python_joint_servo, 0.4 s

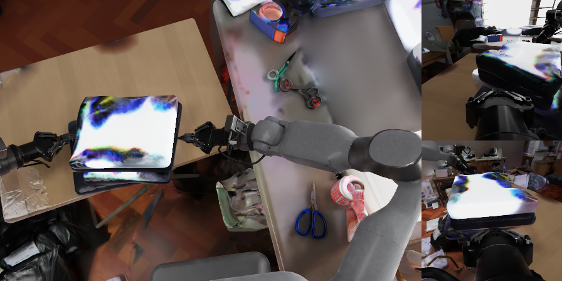R joints -143 -55 75 91 85 12 -16, 536 49 80, 27 82 -50, 95 -31 0, 0. L joints 19 -32 15 -53 -47 -6 71, 584 350 82, 41 -81 -42, -89 -45 -1, 0. Camera 114 6 1187, 34 -4 -94, -12 -99 0
right.servo_j([-2.501, -0.953, 1.317, 1.585, 1.491, 0.206, -0.280])
right.gripper.move(0.000)
left.servo_j([0.326, -0.555, 0.267, -0.932, -0.820, -0.105, 1.247])
left.gripper.move(0.000)

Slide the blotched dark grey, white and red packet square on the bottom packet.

right.servo_j([-2.546, -0.974, 1.317, 1.515, 1.486, 0.231, -0.305])
left.servo_j([0.374, -0.568, 0.262, -0.894, -0.849, -0.170, 1.254])
